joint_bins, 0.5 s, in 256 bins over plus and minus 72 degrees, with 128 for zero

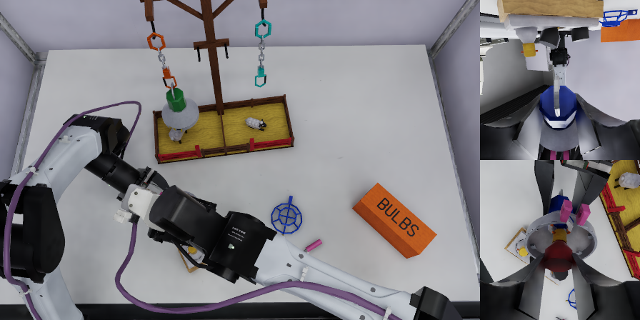R joints 62 100 88 -36 6 -15, 233 82 193, 40 55 -74, 91 -33 24, 32. L joints -8 121 85 -81 49 -52, 269 127 127, -40 -71 -58, 85 -52 5, 36. Camera 68 -35 899, 37 2 -93, 0 -100 -2

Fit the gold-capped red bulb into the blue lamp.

128 128 128 128 128 128 0 128 129 128 128 128 128 0
